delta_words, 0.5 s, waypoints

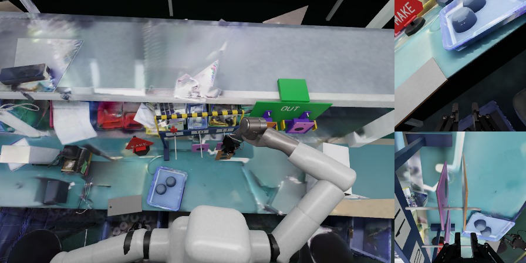R 144 964 325, -33 95 -2, 9 1 -100, 15. L -284 1245 -7, 15 42 90, 81 46 -35, 21. Camera 1222, 2 92 39, 100 -2 0

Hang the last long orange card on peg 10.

R right 0 tipaway 0 open 1 L left 56 up 7 away 3 tipaway 2 ccw 19 tipleft 29 open 1
